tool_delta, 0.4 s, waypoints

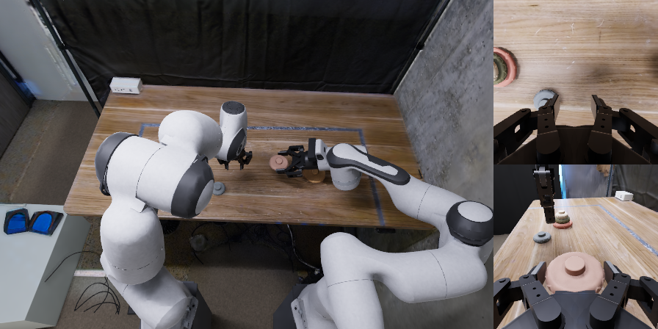R 155 1015 668, -91 38 15, 16 0 99, 75. L -26 997 636, 0 100 0, 100 0 1, 43. Camera 1114, 2 84 54, 100 -2 0

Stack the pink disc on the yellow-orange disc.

R431525393487500505460 L464445529499500503501
